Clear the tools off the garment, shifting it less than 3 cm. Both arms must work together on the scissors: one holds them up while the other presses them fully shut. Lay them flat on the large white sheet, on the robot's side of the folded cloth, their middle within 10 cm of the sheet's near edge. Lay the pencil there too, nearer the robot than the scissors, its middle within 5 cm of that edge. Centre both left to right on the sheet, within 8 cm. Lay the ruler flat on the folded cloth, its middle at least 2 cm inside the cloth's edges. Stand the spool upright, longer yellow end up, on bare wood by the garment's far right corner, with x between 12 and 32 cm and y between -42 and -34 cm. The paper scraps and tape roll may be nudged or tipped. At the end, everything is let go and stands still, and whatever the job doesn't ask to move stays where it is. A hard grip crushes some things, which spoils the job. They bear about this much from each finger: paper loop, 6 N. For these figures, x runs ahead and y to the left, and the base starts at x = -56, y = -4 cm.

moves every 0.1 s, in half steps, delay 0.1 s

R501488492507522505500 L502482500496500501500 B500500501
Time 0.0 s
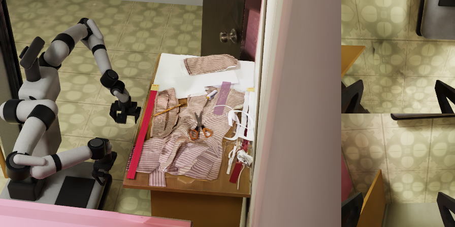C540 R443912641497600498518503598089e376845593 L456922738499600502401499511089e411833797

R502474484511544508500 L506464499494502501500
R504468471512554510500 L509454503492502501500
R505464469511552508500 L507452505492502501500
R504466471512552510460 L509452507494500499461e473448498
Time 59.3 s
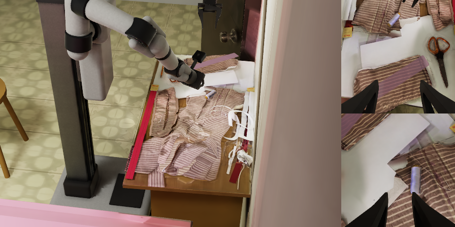C540 R540842704544570556580497441028e484741638 L548812762496577436400500506051e469735800

R515558476506506501500
R494544501
R490516516
R496502513
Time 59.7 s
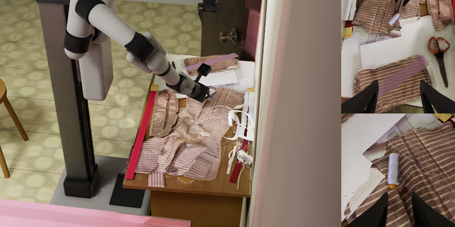C540 R544850697548568556577499436028e483750632 L548812762496577436400500506051e469735800

R496500511
R496500511
R496500511
R497500507
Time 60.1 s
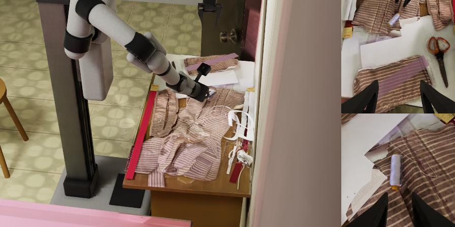C540 R543850698548567556577499436028e483750633 L548812762496577436400500506051e469735800

R498500502
hold
hold
R501502504503502504500
R503502506505502505500
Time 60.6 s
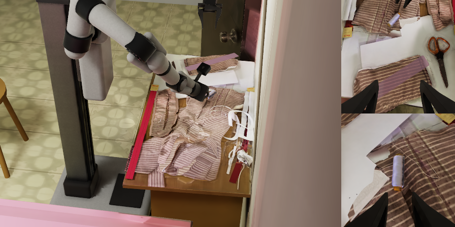C540 R543850699547567557577500437028e484751633 L548812762496577436400500506051e469735800

R507502507505502505500
R509502505505504505500
R507502505503504506500
R507504503503504508500
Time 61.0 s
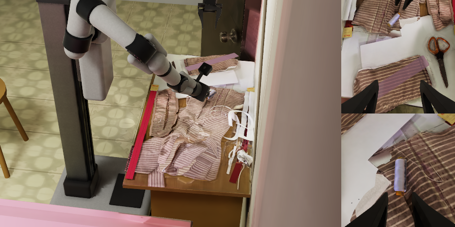C540 R544850701546566559577504436028e484752633 L548812762496577436400500506051e469735800

R507504505505504507500
R507504503505504505500
R505506503503504506500
R507504505503504508500
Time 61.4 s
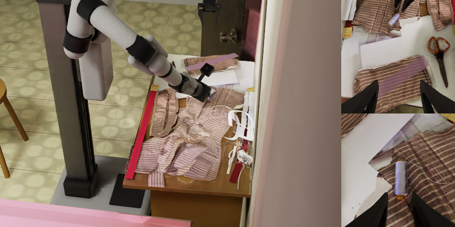C540 R545851702544566561575509435028e484753633 L548812762496577436400500506051e469735800

R509502507503504508500
R507504505505504505500
R505506503
R505506503
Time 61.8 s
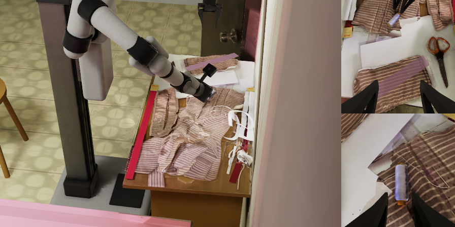C540 R546852703543566562574514434028e485755634 L548812762496577436400500506051e469735800

R507504505
R507502507
R507504505
R507504505
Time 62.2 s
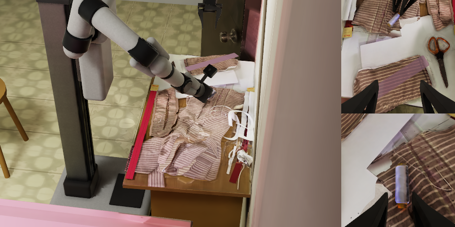C540 R546853704543566562574514434028e486756634 L548812762496577436400500506051e469735800

R507504505
R505504505
R507504503
R507506503
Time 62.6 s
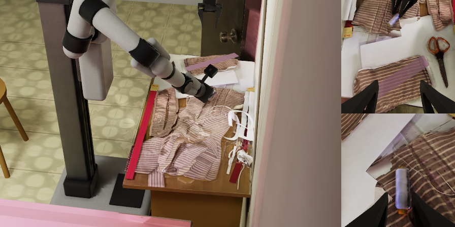C540 R547854705543566562574514434028e486758635 L548812762496577436400500506051e469735800

R507506503
R505506503
R504506501
R502508502
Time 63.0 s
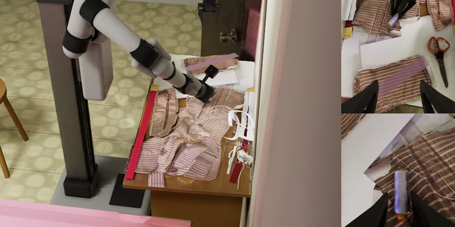C540 R548856706543566562573514434028e487759636 L548812762496577436400500506051e469735800

R502506502
R502506500
R502506498
R502508498
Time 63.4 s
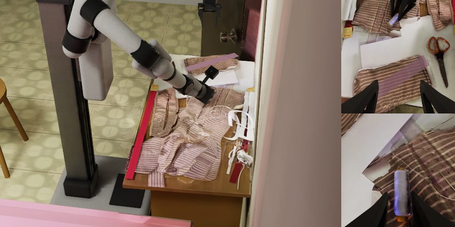C540 R548857707543566562573515433028e487760637 L548812762496577436400500506051e469735800

R502510500
R500500500
R500500500
hold
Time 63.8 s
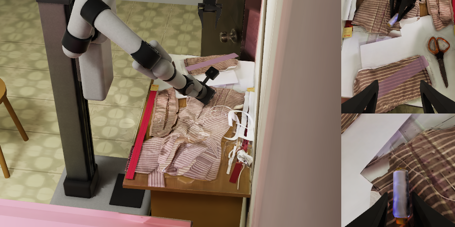C540 R549858707543566562573515433028e487761637 L548812762496577436400500506051e469735800

hold
R500500500500500500482
R500498500500500500482
R499500496500500500491
R499500496500500500492
